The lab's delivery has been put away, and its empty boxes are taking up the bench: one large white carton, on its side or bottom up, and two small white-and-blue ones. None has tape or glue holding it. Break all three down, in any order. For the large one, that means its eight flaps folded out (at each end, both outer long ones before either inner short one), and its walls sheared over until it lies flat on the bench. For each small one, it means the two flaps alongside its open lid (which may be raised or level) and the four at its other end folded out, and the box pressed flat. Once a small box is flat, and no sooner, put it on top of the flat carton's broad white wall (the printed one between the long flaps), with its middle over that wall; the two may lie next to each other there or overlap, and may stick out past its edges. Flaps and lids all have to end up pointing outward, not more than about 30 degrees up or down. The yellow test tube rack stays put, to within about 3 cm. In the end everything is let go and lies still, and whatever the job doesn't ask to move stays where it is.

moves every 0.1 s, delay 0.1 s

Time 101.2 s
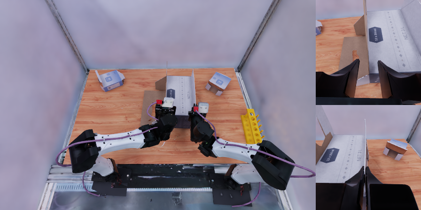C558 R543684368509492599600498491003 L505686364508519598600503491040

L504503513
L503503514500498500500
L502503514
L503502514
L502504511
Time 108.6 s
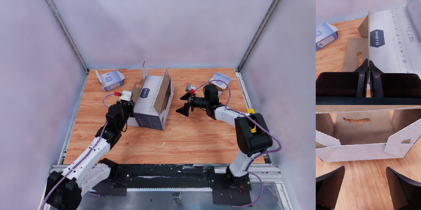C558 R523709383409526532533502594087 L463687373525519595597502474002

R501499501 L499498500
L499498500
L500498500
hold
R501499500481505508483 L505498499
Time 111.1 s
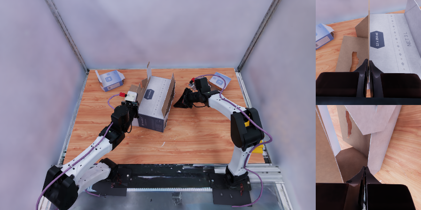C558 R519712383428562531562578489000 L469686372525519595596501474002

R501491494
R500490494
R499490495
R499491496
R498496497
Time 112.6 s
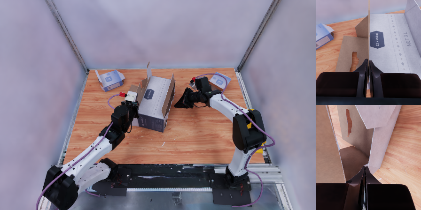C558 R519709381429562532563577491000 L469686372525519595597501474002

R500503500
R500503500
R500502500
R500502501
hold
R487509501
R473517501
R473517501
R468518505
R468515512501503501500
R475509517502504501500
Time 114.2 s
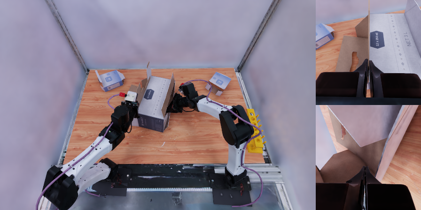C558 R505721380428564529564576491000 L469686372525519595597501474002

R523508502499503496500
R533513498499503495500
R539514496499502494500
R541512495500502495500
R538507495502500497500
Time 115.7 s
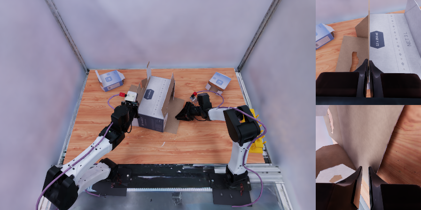C558 R523734375421554530555584495016 L469686372525519595597502474002

R505467504508485519526
R503462504509484520516
R500467505527479511522
R499473505545476503512
R499481505559475495520
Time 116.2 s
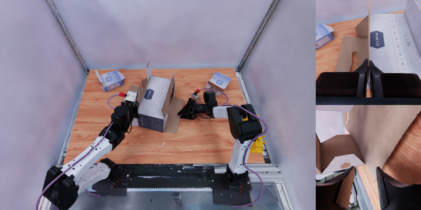C558 R526727375410538521540591509050 L469686372525519595597502474002

R499483507568474492512
R499481507573473490520
R498478505576473489512
R498478504576473489520
R499481504576473488512
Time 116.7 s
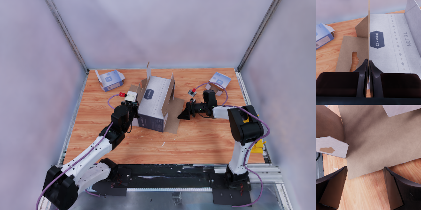C558 R527727376408534519536556574078 L469686372525519595597502474002

R492483496558475495509
R487484489540477500500
R483484483523479505500
R486484486514484505500
R488485484508486506500
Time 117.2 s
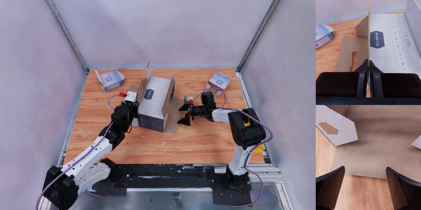C558 R523726373406531511514507599087 L469686372525519595597502474002

R490487484504488505500
R490489484502489505500
R490490484501489505500
R491490486501490505500
R492490487500491505500
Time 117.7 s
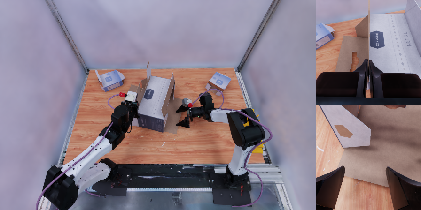C558 R520725368404527502503502600087 L469686372525519595597502474002

R492491488500491505500
R492492489500491504500
R493492491499493504500
R494493494499495503500
R496492498499496503500
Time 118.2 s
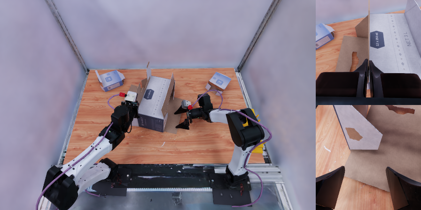C558 R518724365403525496496501600087 L469686372525519595597502474002

R497492499499497503500
R497492499499497503500
R497493500499497502500
R497493500500498502500
R498495501
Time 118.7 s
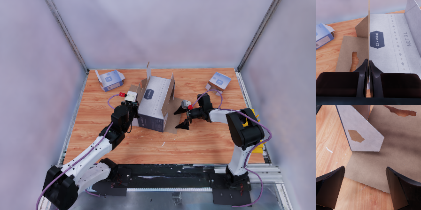C558 R518723364403524494494501600087 L469686372525519595597502474002

R499498499
hold
hold
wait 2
R486502499500495501500
R471504498499491502500
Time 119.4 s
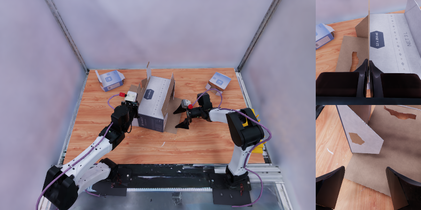C558 R517722364403522492493501600087 L469686372525519595597502474002

R469504498499491503500
R465505496499489503500
R465503497499489504500
R471500502500491504500
R481499501500495503500
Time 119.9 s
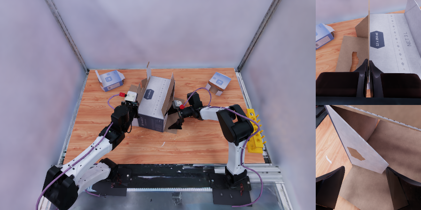C558 R504725363404519479479502598087 L469686372525519595597502474002

R494499500
R501498491
R502499480
R514497475
R524488477
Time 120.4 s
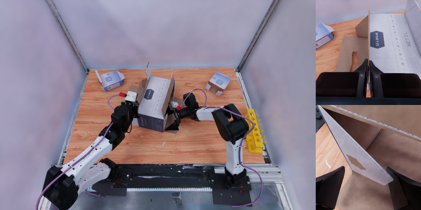C558 R502727359405518475475504597087 L469686372525519595597502474002

R531479486505502502500
R537480487505502502500
R537489478503507501500
R532496469500511500500
R523498461500514500500
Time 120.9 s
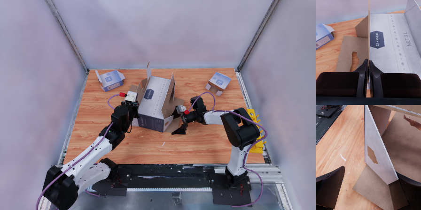C558 R512724351404517478478503598087 L469686372525519595597502474002

R511492467503516501500
R501489478506518501500
R494488481507518501500
R494488494506515501500
R496488505506512502500
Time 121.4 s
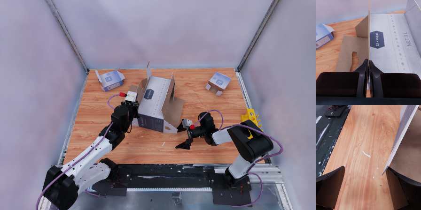C558 R516725334402519489490506599087 L469686372525519595597502474002

R514487518505516502500
R530489521504519502500
R542490520503522502500
R539490533504523502500
R530492540504521501500
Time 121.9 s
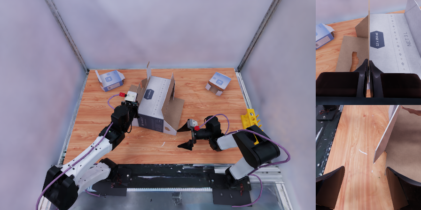C558 R522723337402517505506504600087 L469686372525519595597502474002

R522495544504519501500
R520497549503519501500
R519497556503519501500
R518495560503520501500
R516494561504521500500
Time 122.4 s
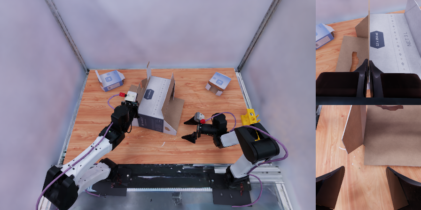C558 R530722350404516523524504597087 L469686372525519595597502474002

R514495561504522500500
R512496556504521500500
R506498557503524501500
R500498557504526501500
R497497552504525501500
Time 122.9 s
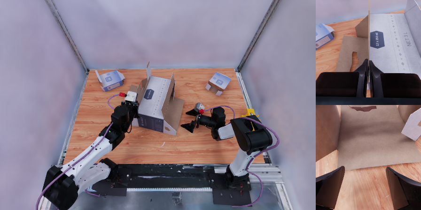C558 R531723368410516540541504591087 L469686372525519595597502474002

R495495548505525501500
R498493545505525502500
R501492544505525502500
R503492538505522502500
R505491533505520502500
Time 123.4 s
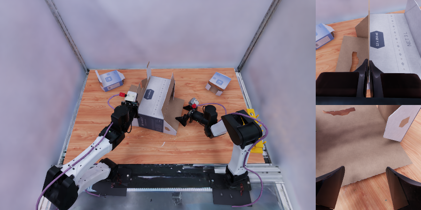C558 R526726380419516557558503581087 L469686372525519595597502474002

R507490530506518502500
R506490527506517502500
R506490525506516502500
R506490524505515502500
R506488523506514503500
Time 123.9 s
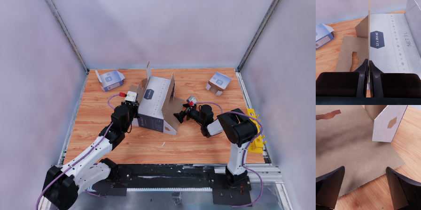C558 R525727386427516567568502573087 L469686372525519595597502474002

R506488523506514503500
R506489520505512503500
R506488516505510502500
R506487514505509502500
R507487512505508502500
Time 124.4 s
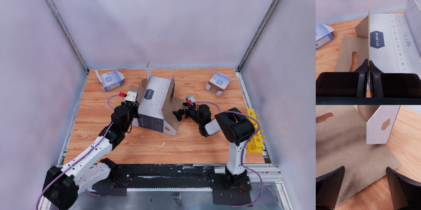C558 R525727389432516572573502568087 L469686372525519595597502474002

R506488511505507502500
R506487511505506502500
R505488510505505502500
R504490507504504502500
R503494504503503501500
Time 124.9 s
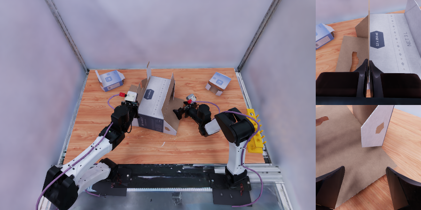C558 R526725391436513575576501565087 L469686372525519595597502474002

R502498502
hold
R500502499
R499503498
R499503498
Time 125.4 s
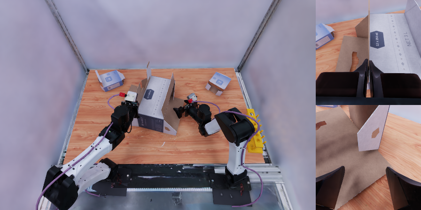C558 R527723393438510577578500563087 L469686372525519595597502474002

R499503498
R499503498
R499503498
R499503498
R500503498
R493503510
R486503522499500500500
R480503533499501500500
R479502537
R481504536498503499500
R482506536497504499500
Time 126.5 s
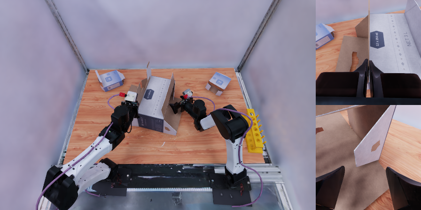C558 R520723402437508577577499563087 L469686372525519595597502474002

R489507525496504499500
R495507513496503499500
R506507511496502499500
R513504516497502499500
R526499513
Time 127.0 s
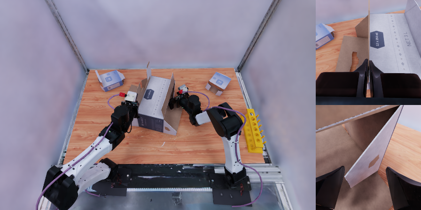C558 R516724409438510578579499562087 L469686372525519595597502474002

R539496506
R549496504498499500500
R551495503498495500500
R543487512501489501500
R537482519502485501500
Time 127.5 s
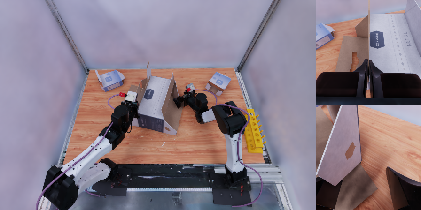C558 R530728413440514578579502561087 L469686372525519595597502474002

R526482529503481500500
R518486535503479500500
R509499522500484499500
R504511506496489498500
R512500478493491495500
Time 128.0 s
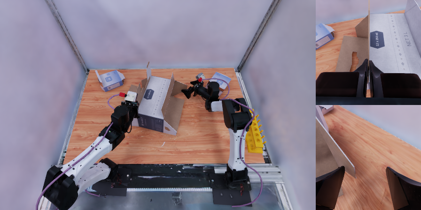C558 R541721426428507569569500572087 L469686372525519595597502474002

R523483464492491493500
R519461454491492490482
R509435451492493488482
R500439466497495491469
R489447460494494490482
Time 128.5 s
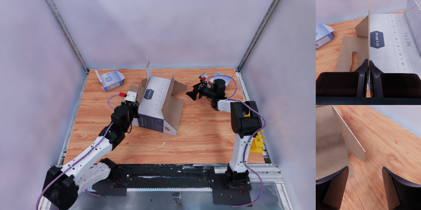C558 R545713416425520563564501577068 L469686372525519595597502474002

R485464455488494488487
R480467451482495484481
R476449452484496482482
R470436457486496480470
R468439457485497479482
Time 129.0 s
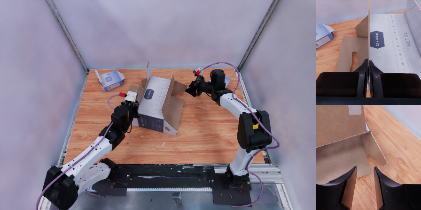C558 R535694404424536554558500581034 L469686372525519595597502474002

R469451456481498477470
R471463453478499475481
R487490463479500479489
R503518472480502483500
R518536478482503487500
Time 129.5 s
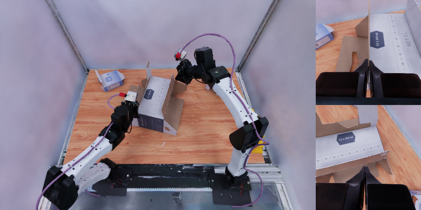C558 R516666394429552547552495585000 L469686372525519595597502474002

R520529486487503491500
R515516492493502494500
R512510495495501496500
R509508496496501497500
R505505498
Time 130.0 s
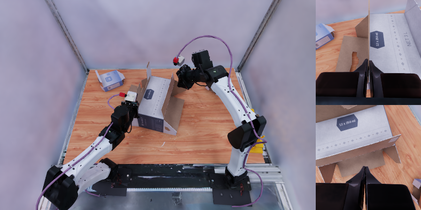C558 R520673390435564541554500584000 L469686372525519595597502474002

R502502499
hold
hold
R498499501
R498499501
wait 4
R499498501
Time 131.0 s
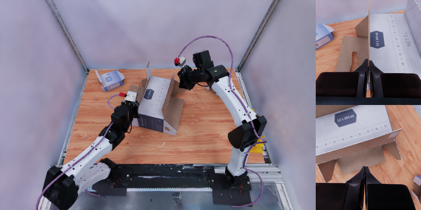C558 R522675390437566541555501584000 L469686372525519595597502474002

R499498500
R499497500
R499497500
R485496506
R472495513501501501500
R470495513
R465499512499503500500
